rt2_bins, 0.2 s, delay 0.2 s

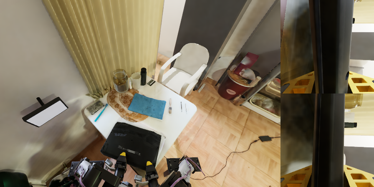R 1 -78 50, 96 19 -19, 20 -1 98, 26. L 58 75 47, 97 -18 -15, 15 -3 99, 25. Camera -114 -24 888, 63 -2 -78, -3 -100 0

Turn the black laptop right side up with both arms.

0 132 126 140 113 127 134 232 129 126 133 119 131 133 233
